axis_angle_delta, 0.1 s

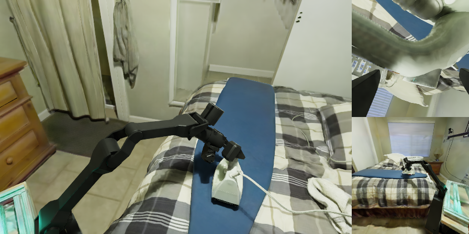R 621 -190 244, 63 -55 -56, 42 84 -35, 86. Camera 87 -447 779, 54 61 -58, 76 -65 3

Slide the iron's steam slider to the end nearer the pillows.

position: 0.6 -1.0 -0.1; rotation: 0.11 -0.78 -0.61 1.6
